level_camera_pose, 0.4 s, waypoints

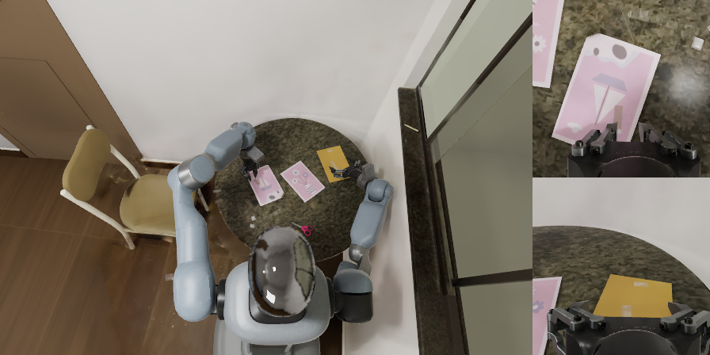R 372 1317 773, -39 53 75, 89 0 46, 103. L -35 1325 687, 11 99 -13, -73 -1 -68, 29. Camera 1370, 2 89 46, 100 -2 0
R593829443461553575589500546103 L491831422511599487427499432029

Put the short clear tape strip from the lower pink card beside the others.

R593829443461553576589499546103 L494836423511599487424500435030
